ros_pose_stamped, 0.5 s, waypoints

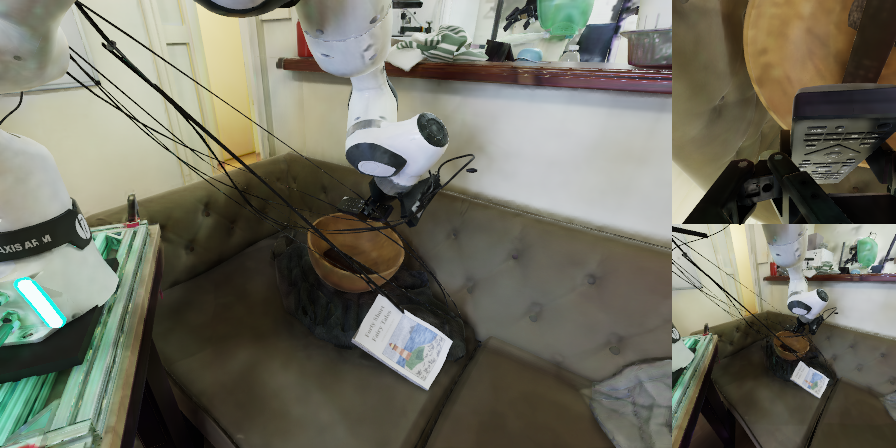R 593 216 -4, -4 65 -76, -77 -50 -39, 56. Camera 254 -492 391, 29 82 -49, 94 -34 -1
pose: {position: {x: 0.5933, y: 0.2159, z: -0.0042}, orientation: {x: -0.850, y: 0.395, z: 0.164, w: 0.309}}
gripper: {position: 0.0559}

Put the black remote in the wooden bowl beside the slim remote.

pose: {position: {x: 0.6205, y: 0.2341, z: -0.1166}, orientation: {x: -0.851, y: 0.377, z: 0.147, w: 0.335}}
gripper: {position: 0.0158}
